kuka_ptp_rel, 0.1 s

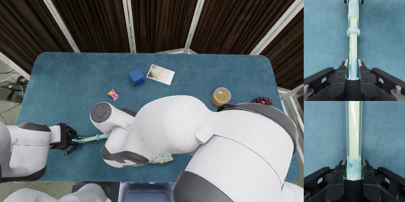R joints 27 25 24 -134 -23 155 99, 301 160 23, 0 0 -100, -96 -28 0, 25. L joints -20 3 51 -167 -60 143 117, 251 336 29, 13 -48 -87, -96 -27 1, 15. Camera 153 -2 864, 36 1 -93, 6 -100 1

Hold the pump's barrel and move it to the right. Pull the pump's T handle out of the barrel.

R: PTP_REL {A1 -0.67, A2 -1.04, A3 0.82, A4 -0.25, A5 0.97, A6 -0.73, A7 -0.67}
R: GRIP(0.0)
L: PTP_REL {A1 1.71, A2 -3.11, A3 0.20, A4 -0.73, A5 5.80, A6 0.59, A7 -4.09}
L: GRIP(0.0)
